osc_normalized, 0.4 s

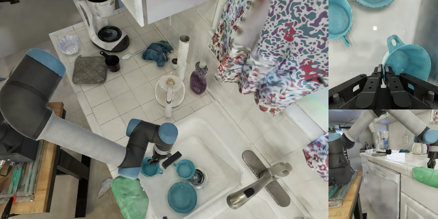R 693 -130 -75, -19 -12 -97, -80 -56 22, 4. Camera 703 -387 948, 4 46 -88, 100 -8 1

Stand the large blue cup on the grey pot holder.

[-0.008, 0.005, 0.209, -0.001, -0.002, 0.023, 1.00]
